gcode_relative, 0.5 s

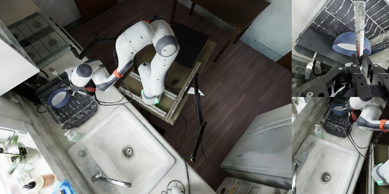R 348 -389 298, 22 -53 -82, 90 44 -5, 15. Camera 429 238 1131, -33 -21 -92, -54 84 0

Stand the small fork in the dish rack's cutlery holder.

G91 G1 X-15.5 Y-57.6 Z3.0 A-4.6 B-2.2 C-9.4 S0.0
